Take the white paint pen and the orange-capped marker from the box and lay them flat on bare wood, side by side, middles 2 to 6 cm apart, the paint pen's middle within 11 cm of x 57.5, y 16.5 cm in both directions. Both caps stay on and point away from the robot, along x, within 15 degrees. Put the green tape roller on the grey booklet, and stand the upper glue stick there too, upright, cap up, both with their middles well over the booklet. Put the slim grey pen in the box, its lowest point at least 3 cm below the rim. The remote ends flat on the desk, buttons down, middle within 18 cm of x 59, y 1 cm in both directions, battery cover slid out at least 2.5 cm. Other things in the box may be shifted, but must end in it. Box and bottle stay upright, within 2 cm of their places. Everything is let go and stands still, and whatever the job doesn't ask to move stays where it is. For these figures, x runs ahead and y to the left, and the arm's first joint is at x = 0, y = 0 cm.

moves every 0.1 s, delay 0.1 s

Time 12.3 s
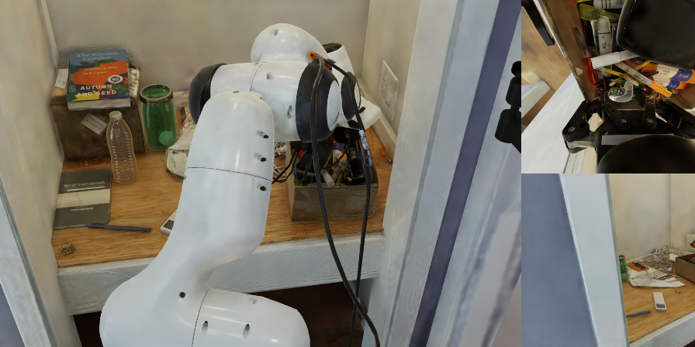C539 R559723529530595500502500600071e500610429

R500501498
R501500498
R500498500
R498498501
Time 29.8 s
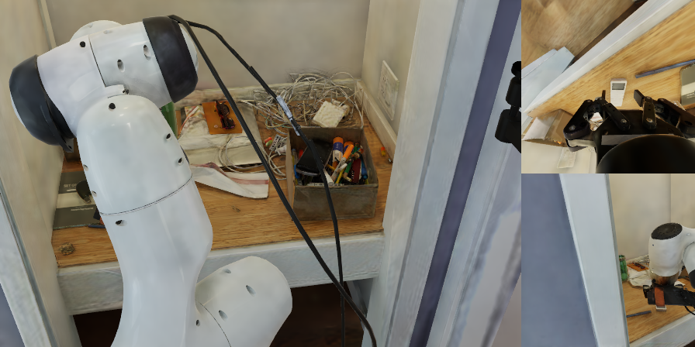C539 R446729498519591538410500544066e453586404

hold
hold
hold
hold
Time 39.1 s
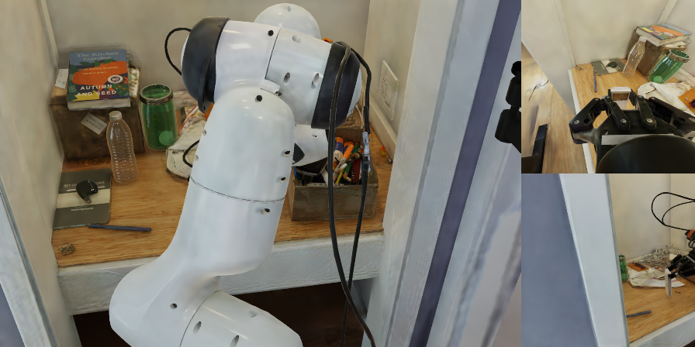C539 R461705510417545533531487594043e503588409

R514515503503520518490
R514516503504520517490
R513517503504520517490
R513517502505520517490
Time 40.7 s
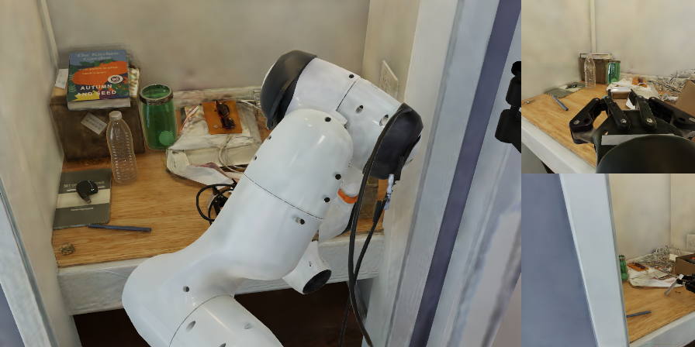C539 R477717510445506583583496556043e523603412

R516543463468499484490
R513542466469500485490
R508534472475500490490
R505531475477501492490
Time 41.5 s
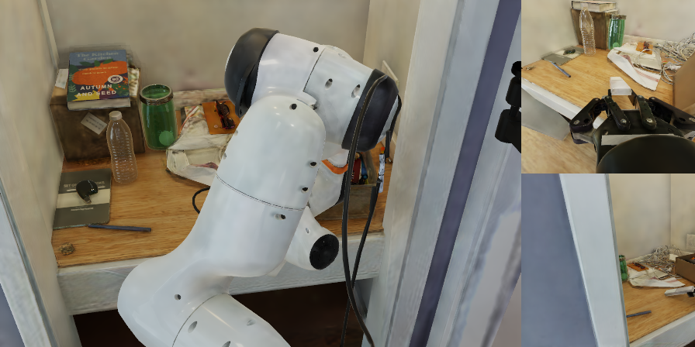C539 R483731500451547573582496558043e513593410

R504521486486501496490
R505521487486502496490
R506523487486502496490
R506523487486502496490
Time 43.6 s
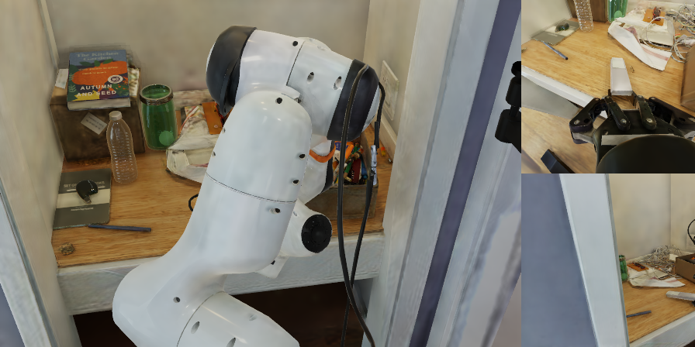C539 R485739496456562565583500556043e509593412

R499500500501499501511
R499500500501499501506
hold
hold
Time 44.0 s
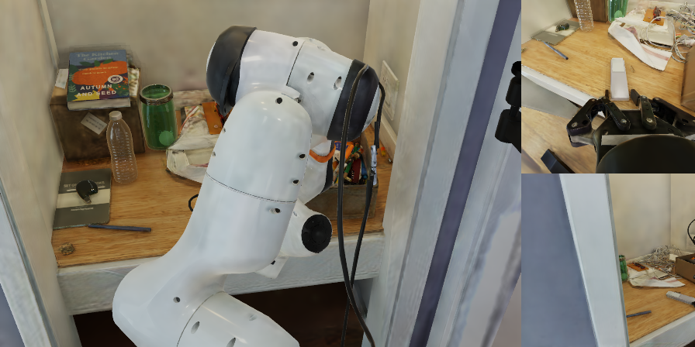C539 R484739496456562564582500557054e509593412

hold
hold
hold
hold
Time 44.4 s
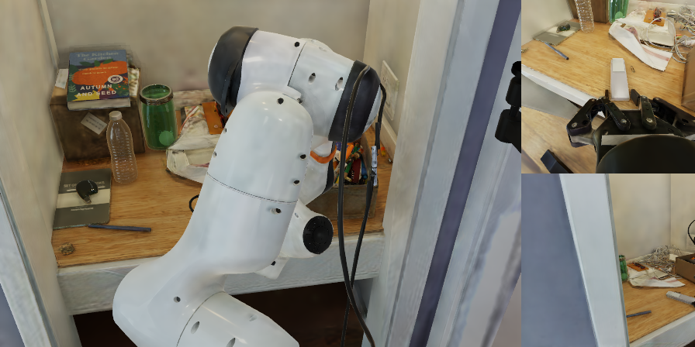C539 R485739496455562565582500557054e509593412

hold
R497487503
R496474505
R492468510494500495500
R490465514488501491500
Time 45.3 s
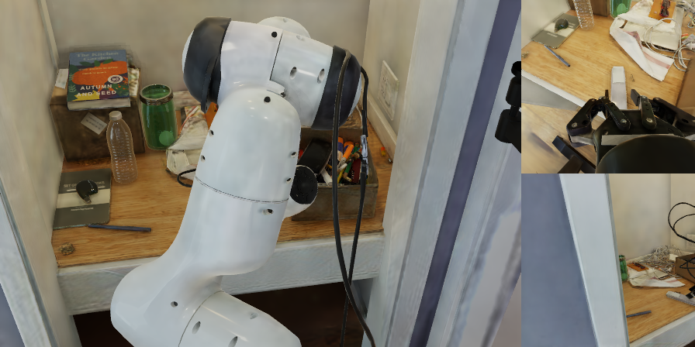C539 R480731502462578550581502558054e500588410

R492498514487502488500
R495501512489503490500
R498503509490503491500
R498504510488503489500
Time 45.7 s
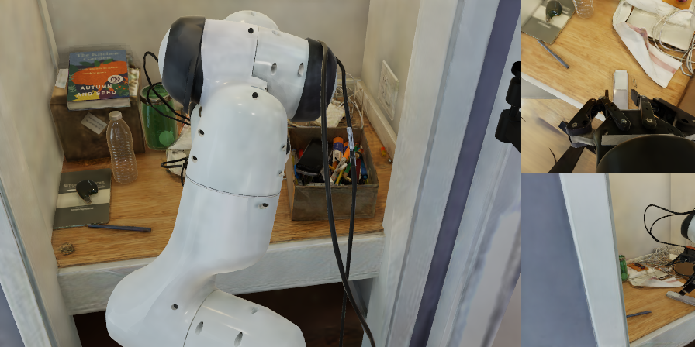C539 R477730506472588537581501559054e492588413

R497503507491503491500
R492499508490502492460
R491496510490502493460
R493495512490502493460
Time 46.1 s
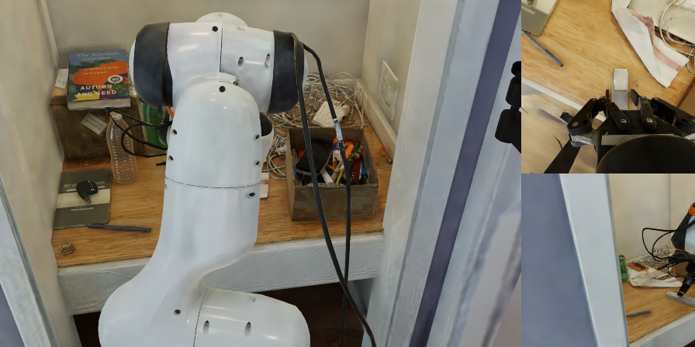C539 R476733507479594528581501558041e484589414

R494494512492502494460
R494495512493501494469
R494496512493501494480
R494498513492501494490
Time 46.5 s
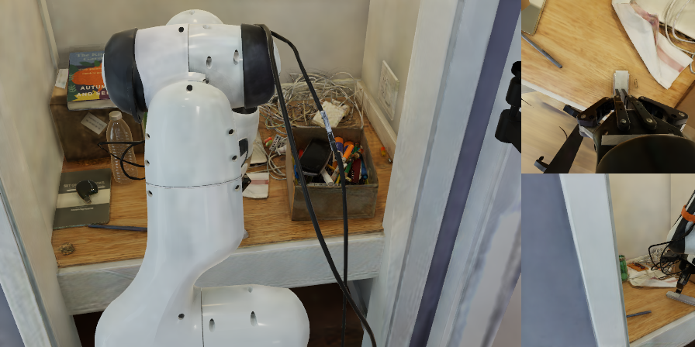C539 R475732509486597518582501557000e476589415

R493499513494501495500
R494499512497500496500
R496499510
R497499508
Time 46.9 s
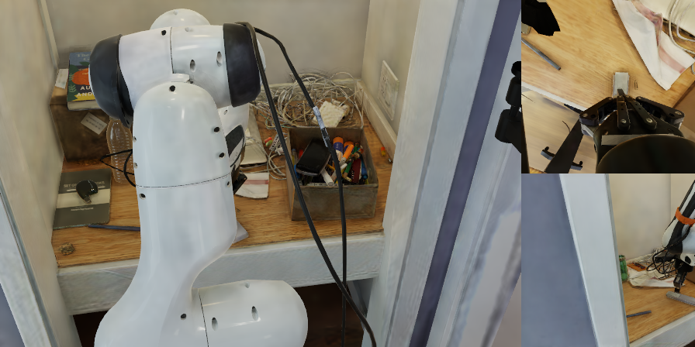C539 R474732510490599514582500557000e473590416

R497497507
R497496507
R496496506
R496498504
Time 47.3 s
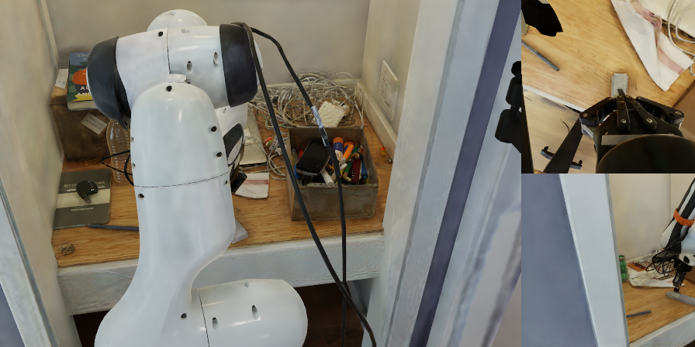C539 R474731511490599514582500557000e472591416

R498500502
hold
hold
hold
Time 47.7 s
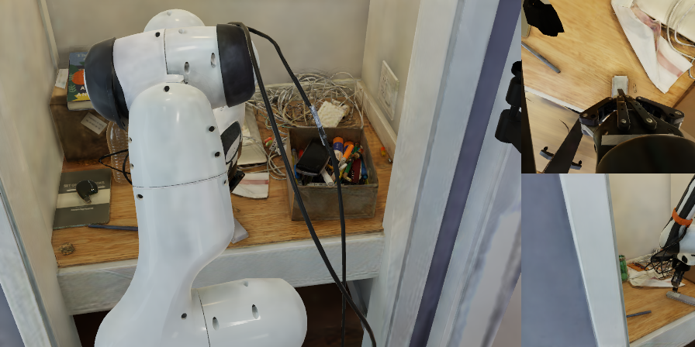C539 R473731512491599514582500557000e471591416

hold
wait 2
R502507502500503501500
R504516503500505501500
R504520504500505501500
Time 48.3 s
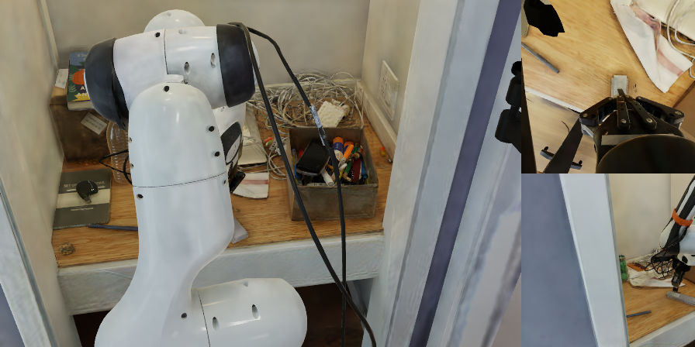C539 R473733512491599513583500556000e471592417

R503523504500504501500
R502521505501503501500
R500519506502502501500
R499518506503502501500
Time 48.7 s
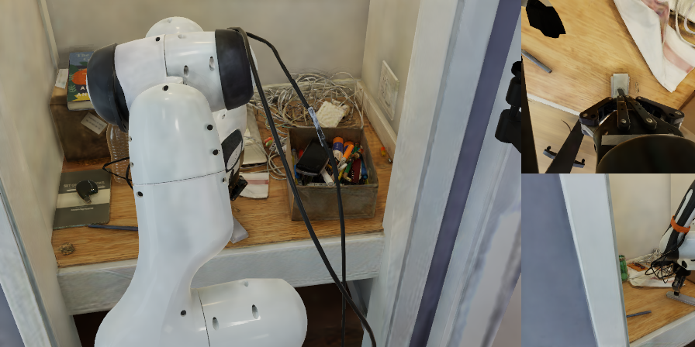C539 R474737512492599512584500554000e470595419

R501523504502502501500
R502523502
R503523500
R504523499
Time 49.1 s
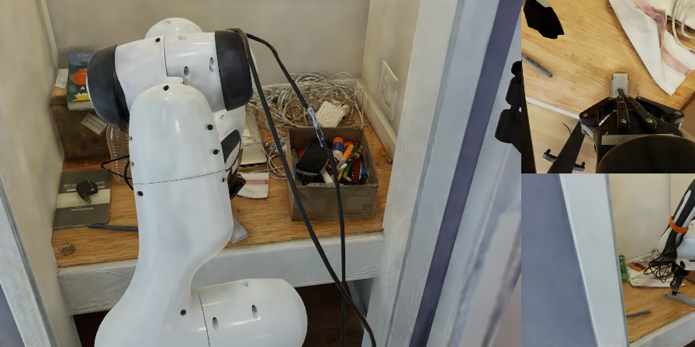C539 R473737513491599514584500554000e470595420

R504523498
R502523502
R499523507
R496523511
R495523513
R495523513
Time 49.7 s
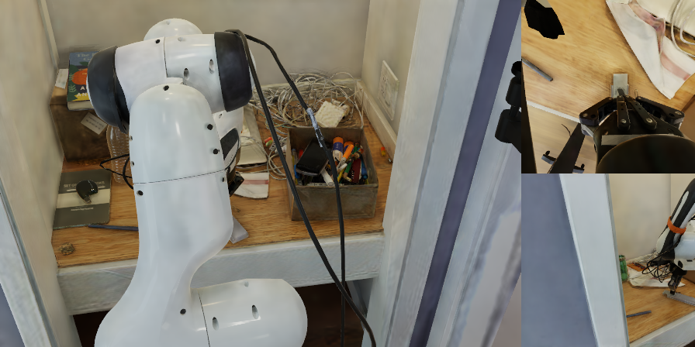C539 R471737517491598515584500554000e470597421

R496523511
R497523509
R500523504
R501523503
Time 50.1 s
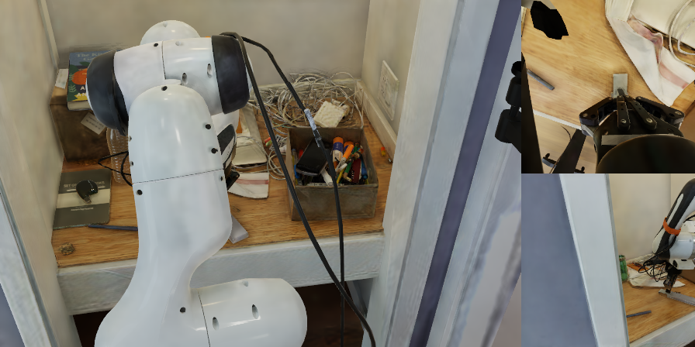C539 R469737520490598516584500554000e469598422

R502523502
R501523503
R500523504
R500523503
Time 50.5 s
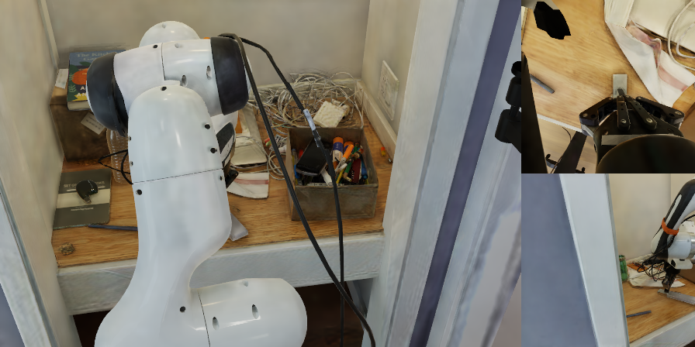C539 R468737522490598515585500553000e469599423

R500523501
R501523499
R501523498
R501523497
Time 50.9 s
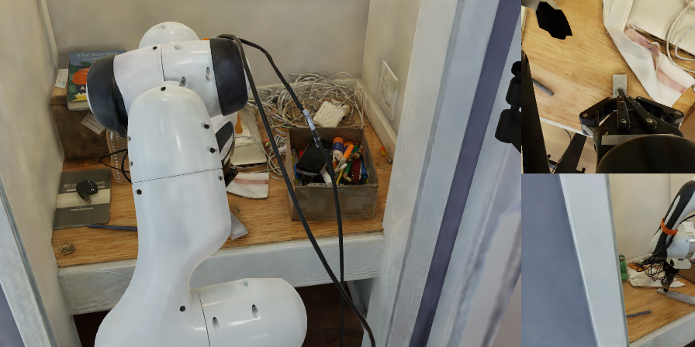C539 R468737523490598515585500553000e468600423

R501523497
R501523497
R501523497
R501507497
R501492497
R505473497498496498500
R509454497499491498500
R515447497499484499514
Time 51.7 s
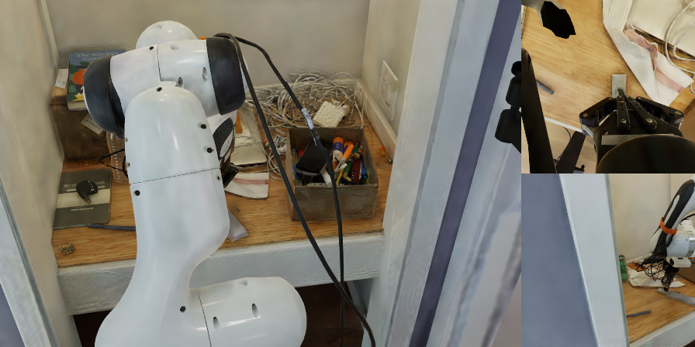C539 R469734523492599514583499556000e468598422

R520446495498478499505
R524453494498473499506
R527460494498471499500
R528465495498470499514
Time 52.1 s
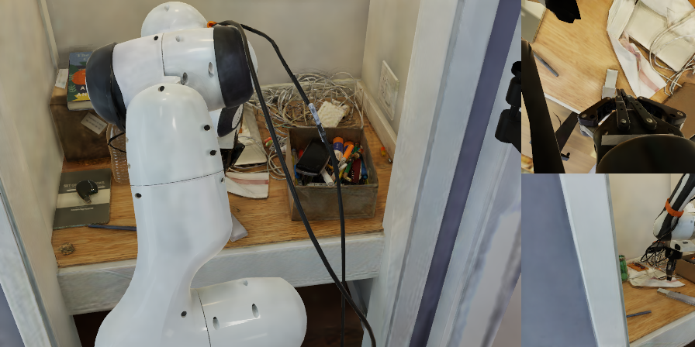C539 R477718524492599509567499575009e472592418

R527468496498470499510
R525470498497470499510
R524472500497470498500
R523475503497469498500
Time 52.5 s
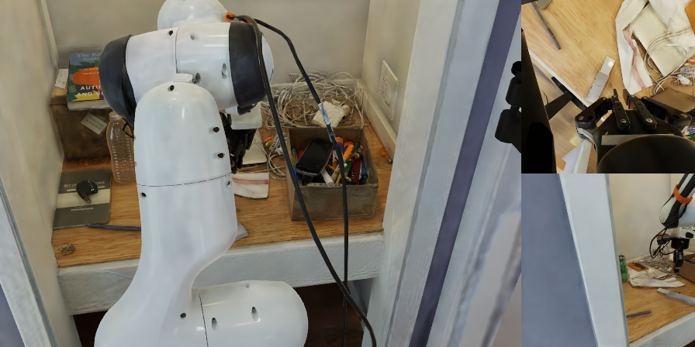C539 R486710524493600503543500590019e477590416

R524477505496469498500
R524480507495469498500
R526484510494470498500
R526489514494470498500
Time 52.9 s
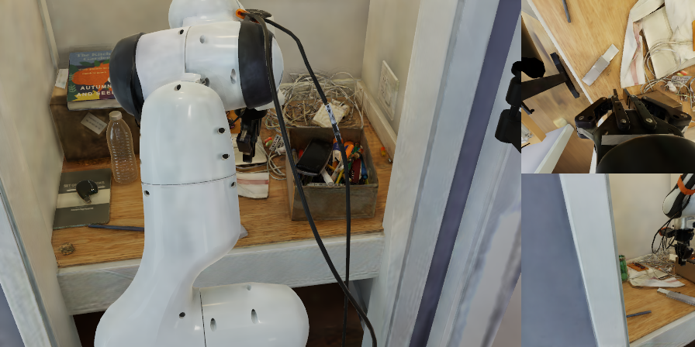C539 R494704524496600497520504598019e479591417

R527494516493470497500
R528497519493470497500
R528499521492470496500
R528501522492470496500
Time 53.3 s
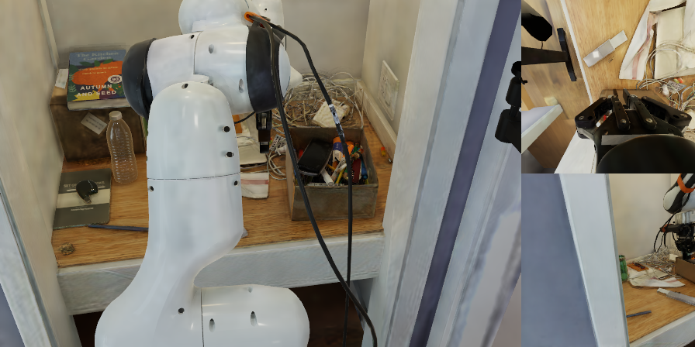C539 R504700527505599488490512599019e482597423

R529502523492470496500
R531504524492470497500
R533505524492470497500
R536507524493470497500
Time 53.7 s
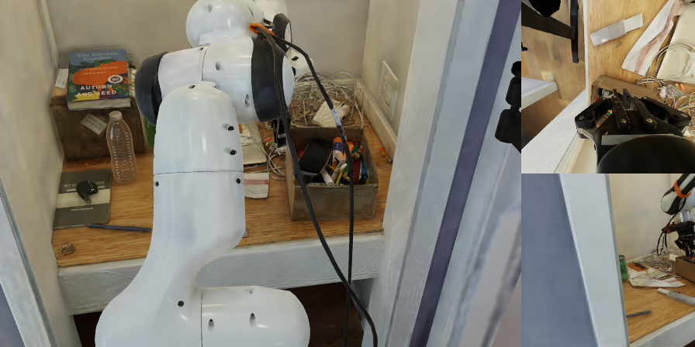C539 R514700532515597482465522591019e484606429

R538508524493469497500
R540511523494469498500
R542513523494470499500
R531511518496477500500
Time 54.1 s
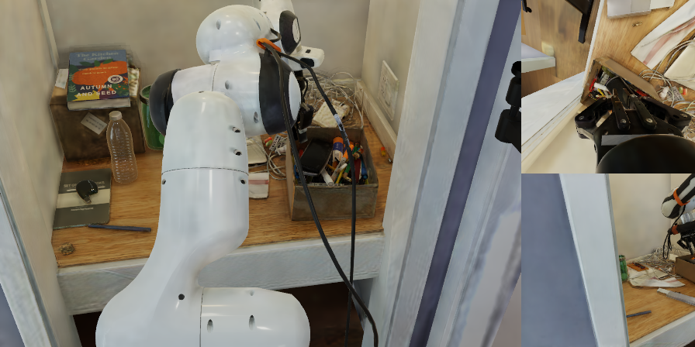C539 R527702537524595482443529577019e487614433

R531513516497479501500
R529514515498480502500
R529514515499481502500
R526513515500483502500
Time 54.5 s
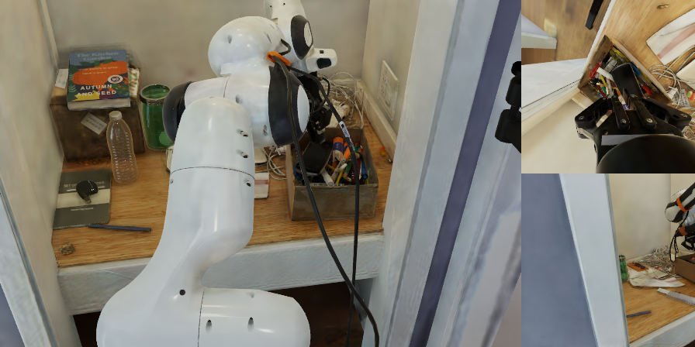C539 R536705539528594482432532566019e491620436

R522513514501485502500
R517512513501487502500
R513510512501488502500
R510509511501489503500
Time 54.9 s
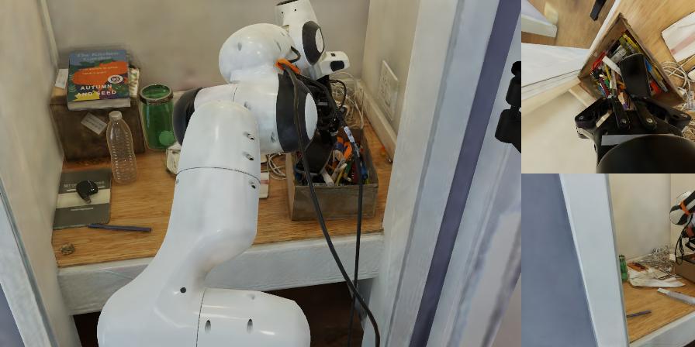C539 R542707540529594484427533560019e493622436

R509508511502490503500
R509508510502491503500
R509508510502491502500
R508508509501491502500
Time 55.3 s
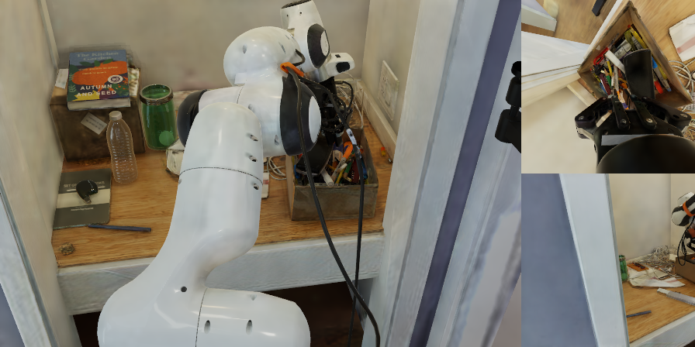C539 R545708541530594486424532557019e494623436

R506508509501492502500
R503507508501494502500
R501506508502494502500
R500505508502495502500
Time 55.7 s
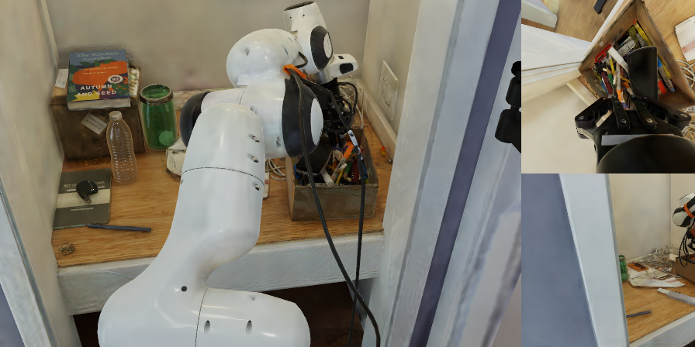C539 R546709541530594486423533555019e495624436

R500504507501495502500
R500504506501495502500
R500504506501496502500
R501503504501497502500
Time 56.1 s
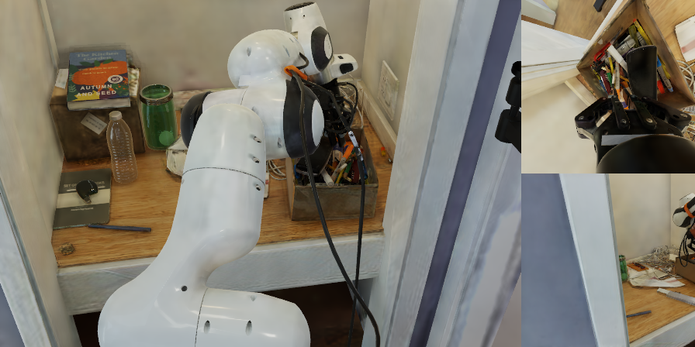C539 R546709542529595488421531553019e496624437

R501501503
R500500501
hold
hold
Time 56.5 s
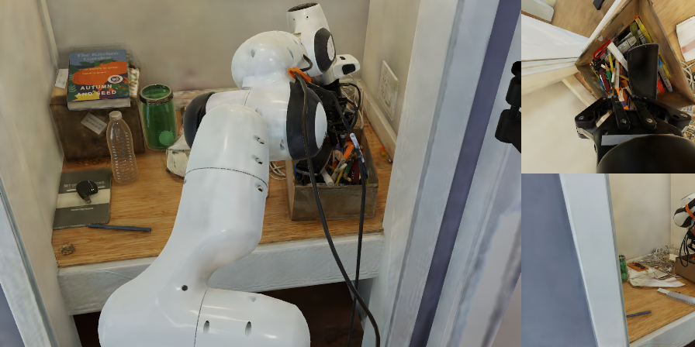C539 R546710543528595489420530552019e496625437

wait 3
R501509498
R503517496500499499500
R503517496
R504520493500498499500
R505518492
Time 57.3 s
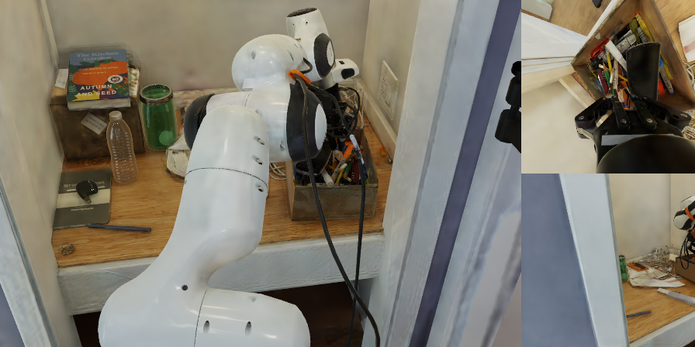C539 R546714544529595490419530551019e496626437

R506516491
R505512491
R505510491
R505508492
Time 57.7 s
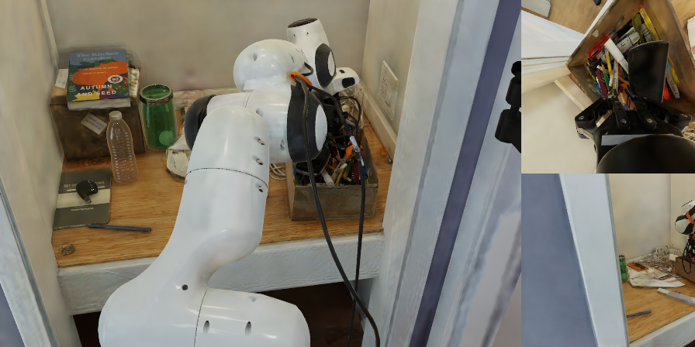C539 R547719543529595490419530550019e497626437

R505508492
R505508492
R505508492
R505509492
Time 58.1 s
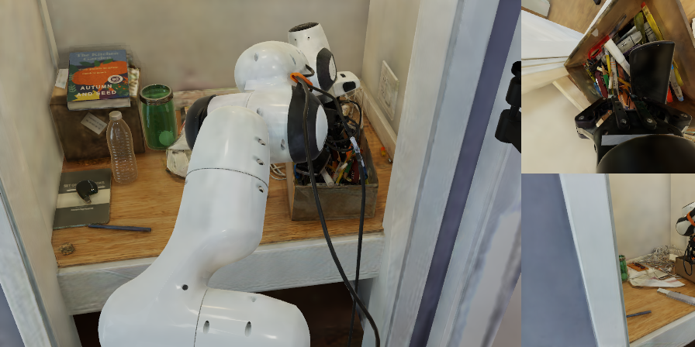C539 R548720542529595490419530550019e497626437

R504508492
R504508492
R504508492
R503508492
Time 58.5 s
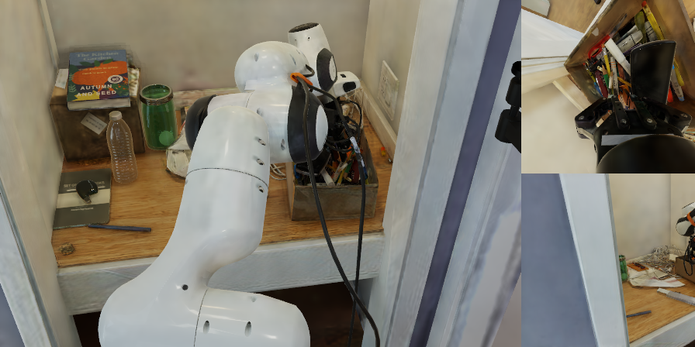C539 R548720542529595491419530550019e497626437

R503508492
R503508492
R503508492
R502508492
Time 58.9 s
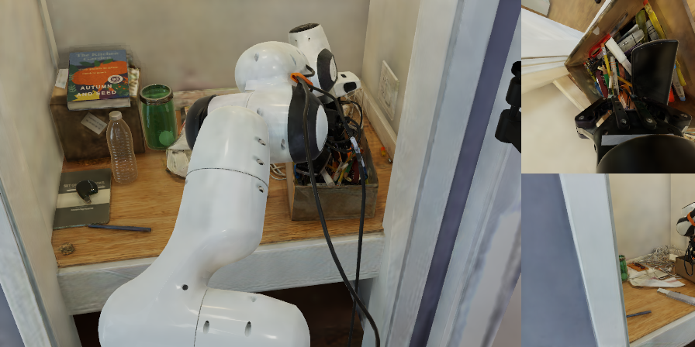C539 R549721542530595491419530550019e497626437

R501507492
R501507492
R500507492
R500507492
